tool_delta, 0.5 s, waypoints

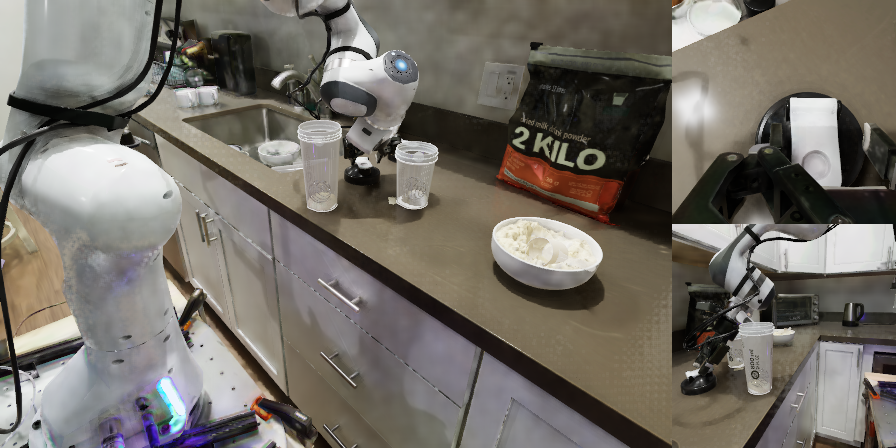R 72 378 969, -12 75 65, 98 0 18, 63. Camera 432, 0 51 86, 100 1 0

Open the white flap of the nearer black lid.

R500501504500500500496
